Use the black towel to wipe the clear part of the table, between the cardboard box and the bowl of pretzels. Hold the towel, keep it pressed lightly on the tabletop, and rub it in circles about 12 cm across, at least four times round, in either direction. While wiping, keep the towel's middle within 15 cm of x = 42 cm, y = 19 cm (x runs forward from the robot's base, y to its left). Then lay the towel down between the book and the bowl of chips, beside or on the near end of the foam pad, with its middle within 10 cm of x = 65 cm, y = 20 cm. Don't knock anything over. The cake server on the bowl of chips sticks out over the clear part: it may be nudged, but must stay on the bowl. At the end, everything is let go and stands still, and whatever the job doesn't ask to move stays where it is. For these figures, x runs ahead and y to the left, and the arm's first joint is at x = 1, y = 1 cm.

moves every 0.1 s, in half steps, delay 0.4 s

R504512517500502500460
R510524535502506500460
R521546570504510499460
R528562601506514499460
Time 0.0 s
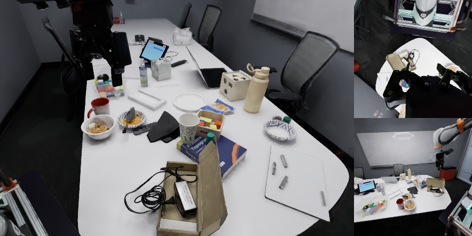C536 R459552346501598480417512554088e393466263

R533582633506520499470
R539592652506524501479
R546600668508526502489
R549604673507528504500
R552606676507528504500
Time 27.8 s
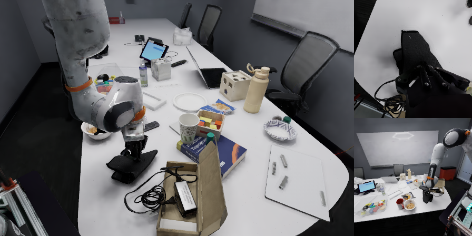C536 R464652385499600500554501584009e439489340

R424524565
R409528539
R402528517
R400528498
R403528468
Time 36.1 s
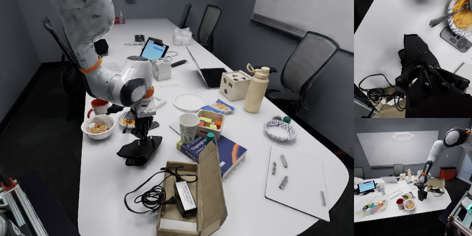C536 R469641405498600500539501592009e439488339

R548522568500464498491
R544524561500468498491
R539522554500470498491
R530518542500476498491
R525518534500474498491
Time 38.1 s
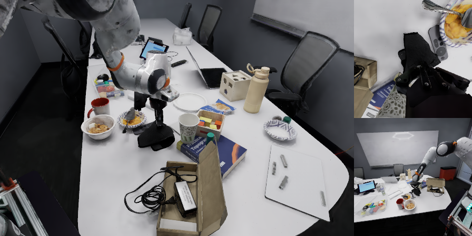C536 R482646428499600500484500599009e447503347

hold
hold
hold
hold
hold
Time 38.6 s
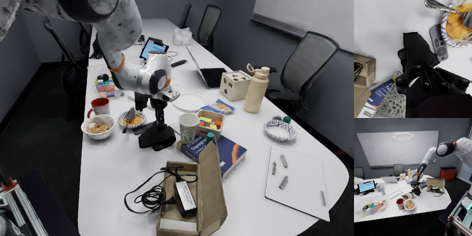C536 R483647428500600500481500598009e448504347

R500498500500500500514
R500496500500500500514
R500494498500500500514
R500490498500500500505
R498474498
R498456498
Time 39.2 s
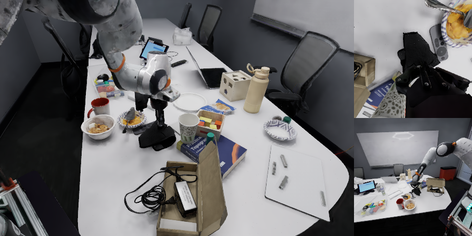C536 R483647428500600500480500598018e449504347

R495412493500500500540
R493374486500500500540
R479352465500500500540
R462344440500502500540
R456376431500502502540
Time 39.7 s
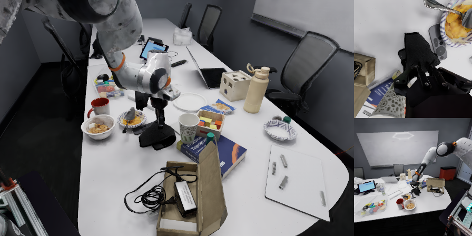C536 R483642429500600500480500598031e447500344

R456408431500502502534
R465448445499504504526
R474476459499504504517
R480492471501504504507
R484496480501504504500
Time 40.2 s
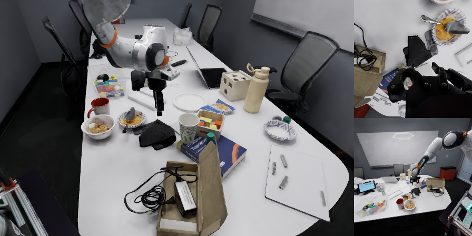C536 R480620425502600500479500598076e443488337

R487496485501504504500
R489492487503504503500
R490492490
R494492492
R497494497
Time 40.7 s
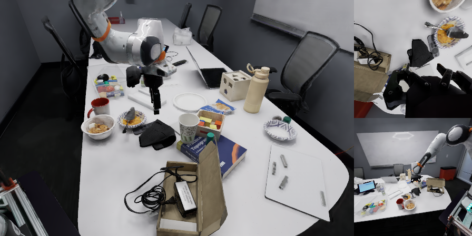C536 R479619422501600499479501598088e441484334

hold
R503502505
R503504505
R503504505
R503504505
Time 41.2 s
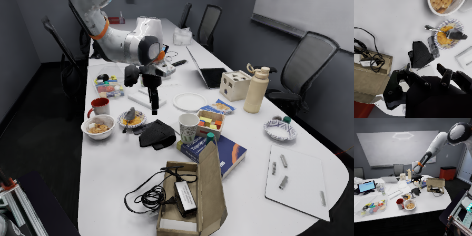C536 R477617420500600499480500598088e440482333

R501504504
R501504504
R501504504
R501504504
R501504504
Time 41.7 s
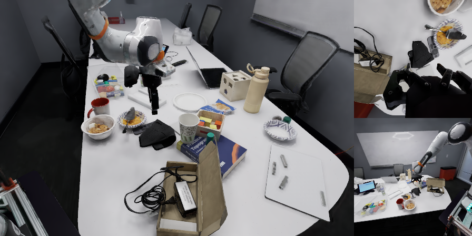C536 R477617420500600500480500598088e440482332

R501504504
R501504504
R501502504
R503500505
R501500504
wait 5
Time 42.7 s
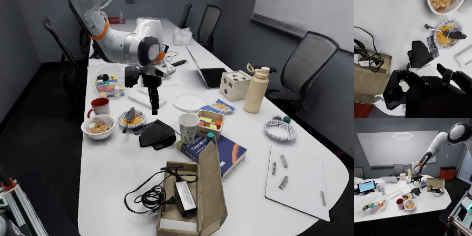C536 R478618421500600501480499598088e440483333

hold
hold
hold
hold
hold
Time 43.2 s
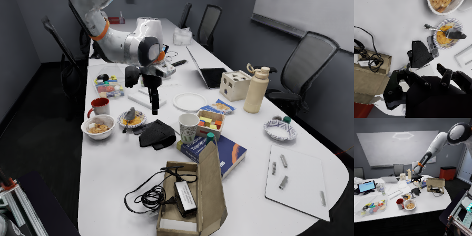C536 R478618421500600501480499598088e440483333

hold
hold
hold
hold
hold
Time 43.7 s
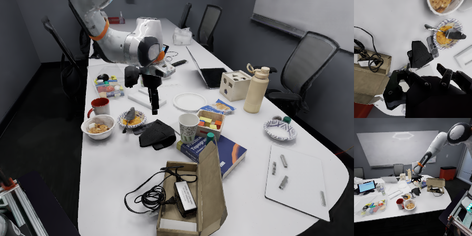C536 R477618421500600501480499598088e440483333

done
